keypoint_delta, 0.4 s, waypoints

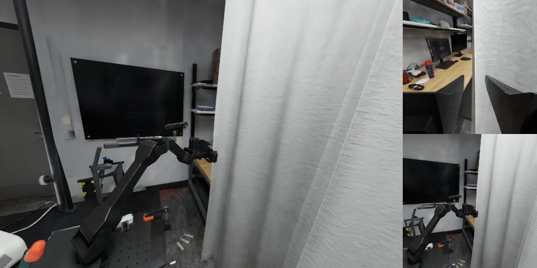R 106 342 798, 78 8 63, 63 -1 -78, 32. Camera 504, 2 27 96, 100 -7 0

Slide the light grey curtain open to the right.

R509501510507499490495500504
